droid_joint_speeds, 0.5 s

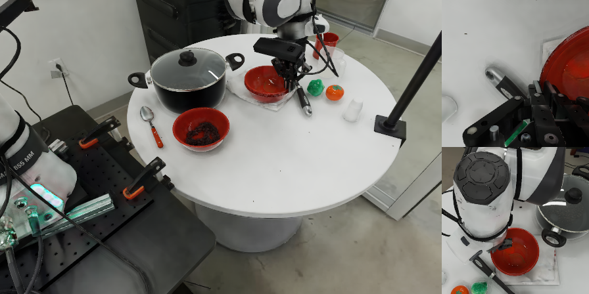R joints 0 55 -12 -87 4 143 -10, 690 -138 73, 0 -12 -99, -1 99 -12, 9. Camera 60 -468 576, 46 47 -75, 69 -72 -3

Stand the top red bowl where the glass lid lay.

[-0.01, -0.06, 0.01, -0.02, 0.01, -0.05, -0.02, 1.00]
